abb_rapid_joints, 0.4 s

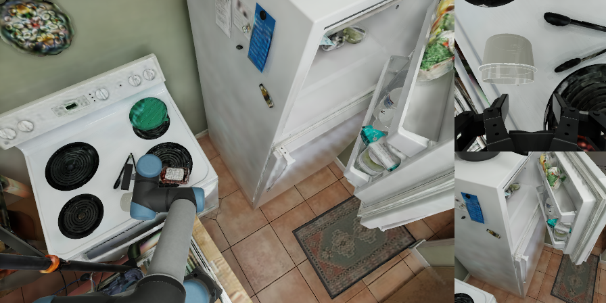R joints -137 -90 133 -133 -69 -89, 131 423 101, -24 25 -94, 75 67 -1, 53. Camera 158 -15 1074, 31 28 -91, 68 -74 0
MoveAbsJ [-137.0,-90.1,133.2,-133.0,-69.5,-88.7], vmax, fine, tool0;
g_MoveTo 52.9;

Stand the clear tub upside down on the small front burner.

MoveAbsJ [-110.8,-82.8,118.4,-121.3,-97.8,-62.5], vmax, fine, tool0;
g_MoveTo 78.7;
